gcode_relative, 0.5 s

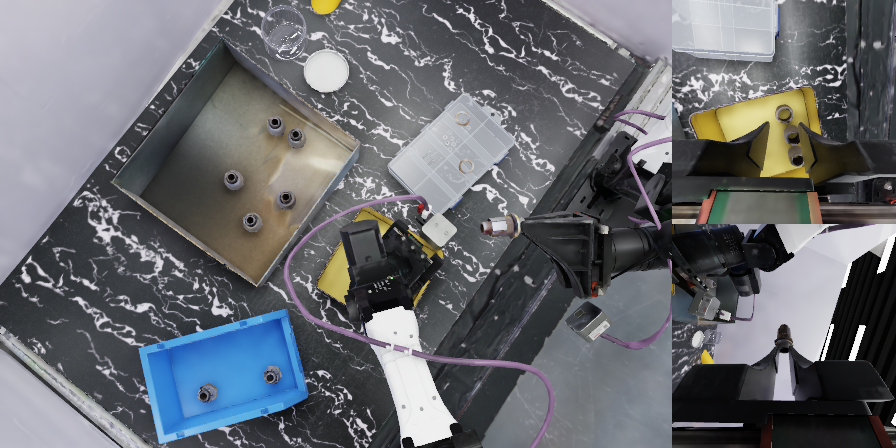R 131 -49 325, 75 66 4, -24 22 94, 18. L 217 38 51, -16 -62 -77, -99 13 10, 48. Camera 274 166 1027, 8 -11 -99, -80 -59 0

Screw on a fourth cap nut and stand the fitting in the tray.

T1 G91 G1 X0.0 Y0.0 Z0.0 A0.0 B0.0 C0.0 S0.0
T2 G91 G1 X-6.3 Y-5.5 Z-16.9 A0.8 B0.6 C-0.4 S49.3
